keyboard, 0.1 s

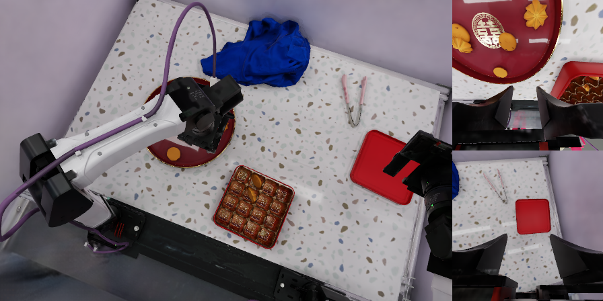R 398 495 75, 48 61 62, 85 -15 -51, 89. L -71 646 160, -1 99 10, 93 4 -37, 48. Camera 757, 0 98 21, 100 0 0

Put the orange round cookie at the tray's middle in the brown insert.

L> a5 f10 w12 z9
